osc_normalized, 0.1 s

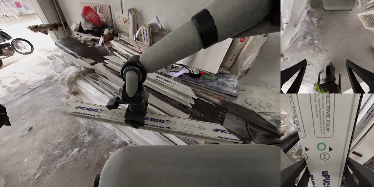R 291 73 79, 0 0 -100, 98 -20 1, 59. L 183 480 172, 0 0 -100, -100 1 0, 87. Base. Camera 63 61 468, 70 0 -72, -1 -100 -1

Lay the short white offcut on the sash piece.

[0.000, 0.000, 0.000, 0.000, 0.000, 0.000, 0.60, 0.000, 0.000, 0.000, 0.000, 0.000, 0.000, -0.95, 0.020, 0.024, 0.005]
